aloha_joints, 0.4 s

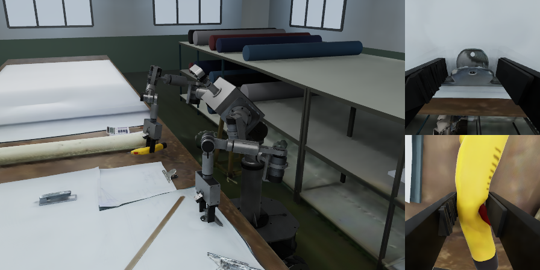R joints 62 82 -13 -65 97 83 61, 647 -27 51, 16 6 -98, 33 -94 0, 38. L joints -37 -35 -20 -114 -97 96 -25, 500 671 31, 1 0 -100, 15 -99 0, 72. Base. Camera 828 1873 825, -23 -91 -34, -97 25 0
[-0.647, -0.606, -0.353, -1.990, -1.695, 1.683, -0.436, 1.00, 1.085, 1.425, -0.234, -1.138, 1.695, 1.453, 1.072, 0.53, 0.000, 0.000, 0.000]

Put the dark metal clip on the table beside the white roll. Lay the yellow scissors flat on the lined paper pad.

[-0.647, -0.609, -0.339, -1.995, -1.693, 1.670, -0.436, 1.00, 1.085, 1.425, -0.234, -1.138, 1.695, 1.453, 1.072, 0.00, 0.000, 0.000, 0.000]
